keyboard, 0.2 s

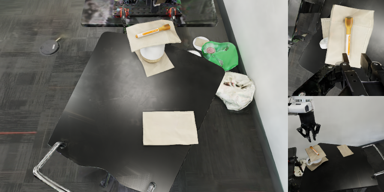R 20 335 453, -2 100 2, 36 3 -93, 28. Camera 557, -1 89 46, 100 1 0

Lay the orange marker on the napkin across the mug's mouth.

-
